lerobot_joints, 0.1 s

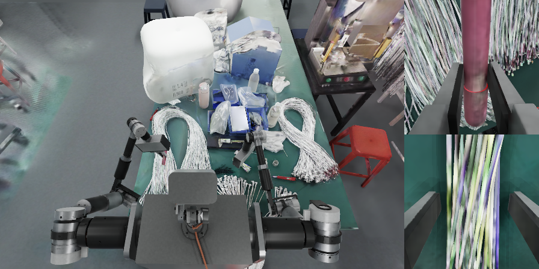R joints 126 -89 -100 -77 7 112 -40, 490 -253 19, 0 -1 -100, 76 -64 1, 44. L joints -115 -96 118 -114 -32 127 -43, 448 186 192, -4 -34 -94, -12 -93 34, 15. Camera -147 -21 1301, 55 0 -84, 1 -100 0
{"right_j1.pos": 126.2, "right_j2.pos": -88.9, "right_j3.pos": -100.2, "right_j4.pos": -76.7, "right_j5.pos": 7.1, "right_j6.pos": 111.8, "right_j7.pos": -39.6, "right_grip.pos": 54, "left_j1.pos": -115.4, "left_j2.pos": -95.6, "left_j3.pos": 117.7, "left_j4.pos": -113.5, "left_j5.pos": -32.4, "left_j6.pos": 126.7, "left_j7.pos": -43.2, "left_grip.pos": 18}

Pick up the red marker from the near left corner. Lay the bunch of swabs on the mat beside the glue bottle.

{"right_j1.pos": 126.2, "right_j2.pos": -88.9, "right_j3.pos": -100.2, "right_j4.pos": -76.7, "right_j5.pos": 7.1, "right_j6.pos": 111.8, "right_j7.pos": -39.5, "right_grip.pos": 59, "left_j1.pos": -115.4, "left_j2.pos": -95.6, "left_j3.pos": 117.7, "left_j4.pos": -113.5, "left_j5.pos": -32.4, "left_j6.pos": 126.7, "left_j7.pos": -43.2, "left_grip.pos": 14}
